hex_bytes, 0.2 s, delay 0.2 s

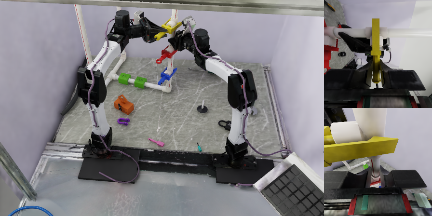R 44 804 1191, -66 -5 75, 75 3 66, 25. L 2 717 1113, 95 5 32, 5 -100 -1, 20. Camera 1165, -1 74 68, 100 1 0

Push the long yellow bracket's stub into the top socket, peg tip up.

800800800800800800FFF8377FC83C800800800FFF
